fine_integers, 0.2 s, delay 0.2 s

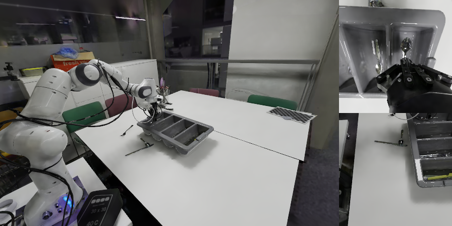R 698 166 103, 2 0 -100, -3 100 0, 7. Camera 51 -684 650, 63 65 -42, 69 -72 -7
69835,16596,10343,-416,31215,-58,740

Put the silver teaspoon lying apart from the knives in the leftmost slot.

71541,17513,5577,-30,31322,-216,0
